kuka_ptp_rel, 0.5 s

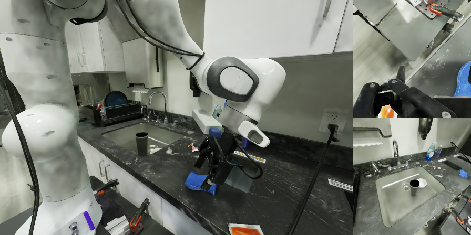R joints -26 3 -29 -130 1 105 -6, 222 -318 119, -27 37 -89, 78 62 2, 88. Camera -101 -460 400, 79 54 -27, 56 -83 -1

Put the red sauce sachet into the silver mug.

PTP_REL {A1 -11.99, A2 24.40, A3 0.78, A4 24.88, A5 8.85, A6 -9.02, A7 -4.19}
